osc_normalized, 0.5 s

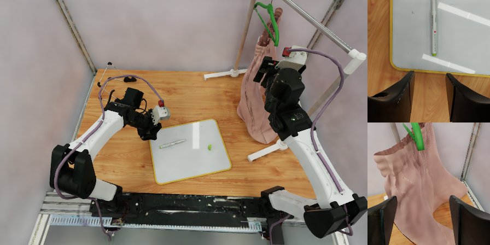R 367 -268 429, 97 -24 0, -24 -97 -5, 65. L 271 160 142, 19 -58 -79, -95 -32 1, 39. Camera -184 13 963, 53 2 -85, 3 -100 -1

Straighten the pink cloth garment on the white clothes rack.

[0.267, -0.135, 0.302, 0.006, 0.022, 0.199, -0.05, 0.000, 0.000, 0.000, 0.000, 0.000, 0.000, 0.10]
